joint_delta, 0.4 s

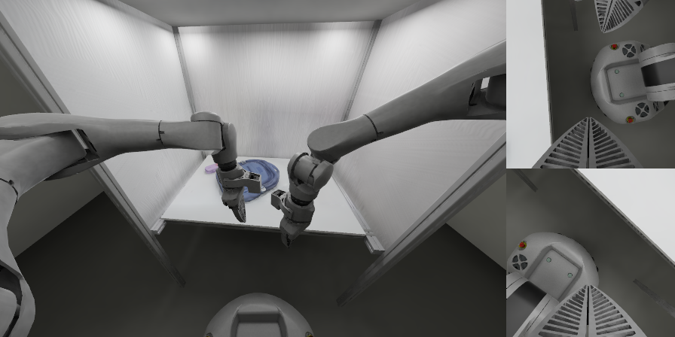R joints 71 -37 -134 -129 156 -37 -46, 326 -103 153, 1 1 -100, 60 -80 0, 0. L joints -42 47 92 -127 -28 67 -66, 396 65 203, -7 -14 -99, -98 19 4, 0. Base. Camera 46 26 675, 83 0 -55, -1 -100 0

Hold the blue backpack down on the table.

B520505500
